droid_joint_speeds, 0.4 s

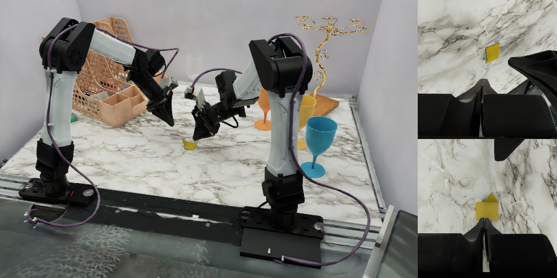R joints 31 101 51 1 -40 -41, 292 -20 53, 8 82 -57, 100 -7 4, 0. L joints -21 111 77 -37 32 -26, 325 70 75, 5 -59 -80, -3 -81 59, 0. Camera -641 -243 687, 81 16 -56, 19 -98 0

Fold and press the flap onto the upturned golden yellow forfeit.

[0.01, 0.02, -0.02, 0.05, -0.04, 0.00, 1.00, -0.01, 0.14, -0.09, 0.11, -0.02, 0.00, 1.00]
